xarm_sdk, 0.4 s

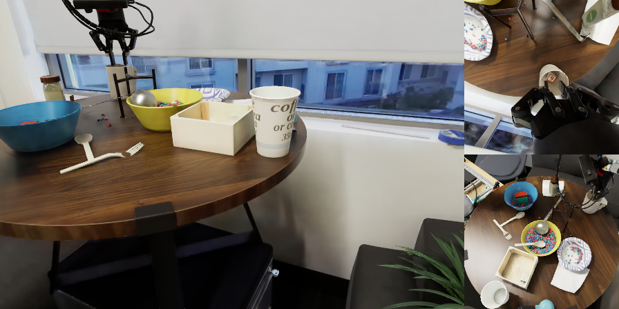R 609 443 114, 2 1 -100, -72 69 -1, 34. Camera 153 -481 245, 64 64 -42, 70 -72 -2
arm.set_servo_cartesian([609.4, 443.1, 114.2, -179.6, 0.9, -133.6])
arm.set_gripper_position(325)

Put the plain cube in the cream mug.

arm.set_servo_cartesian([605.2, 375.8, 161.7, -178.4, 0.1, -136.4])
arm.set_gripper_position(322)
